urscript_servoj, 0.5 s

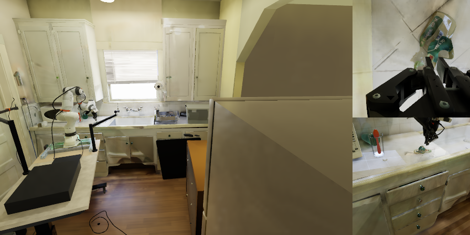R joints -23 18 2 -128 9 161 71, 569 -227 260, 26 -5 -97, 94 -20 26, 11. Camera -2189 -565 1070, 90 -33 -30, -35 -94 0
servoj([-0.4064, 0.3084, 0.0264, -2.2324, 0.1612, 2.8127, 1.2456])
rq_move(221)

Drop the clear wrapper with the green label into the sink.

servoj([-0.2472, 0.4668, -0.0898, -1.9626, 0.0736, 2.5297, 1.6769])
rq_move(24)
